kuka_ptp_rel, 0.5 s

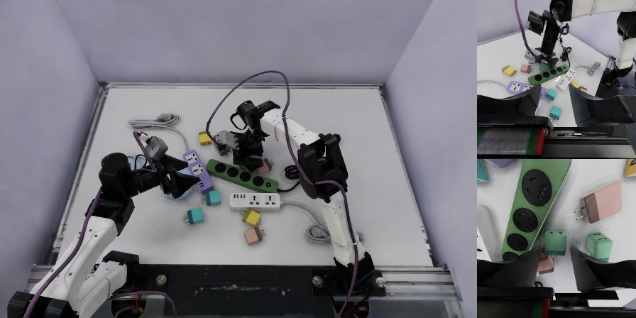R joints 32 136 116 -62 -20 -65, 394 -29 22, -7 36 -93, 99 15 -2, 64. L joints -10 49 27 9 46 -6, 248 136 203, 54 -82 -16, -79 -57 25, 66. Camera -162 -4 934, 52 1 -85, 1 -100 -1

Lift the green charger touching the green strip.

R: PTP_REL {A1 -0.02, A2 -0.39, A3 -0.58, A4 0.50, A5 0.06, A6 -0.20}
R: GRIP(22.8)
L: GRIP(65.6)
